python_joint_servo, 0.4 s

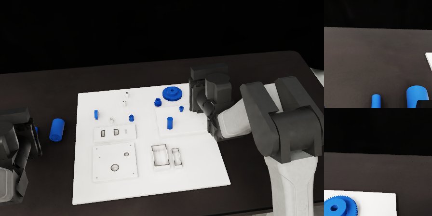R joints 4 124 63 44 1 0, 561 -211 34, 96 6 -28, 6 -100 0, 29. L joints 1 106 39 50 0 0, 462 263 42, 95 3 -30, 3 -100 0, 29. Camera -121 10 706, 69 -12 -71, -16 -99 0
right.servo_j([0.072, 2.162, 1.107, 0.773, 0.015, 0.005])
right.gripper.move(0.029)
left.servo_j([0.023, 1.857, 0.673, 0.879, -0.006, -0.003])
left.gripper.move(0.029)

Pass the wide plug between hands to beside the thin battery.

right.servo_j([0.071, 2.167, 1.114, 0.750, 0.022, 0.008])
left.servo_j([0.023, 1.817, 0.675, 0.875, -0.006, -0.003])
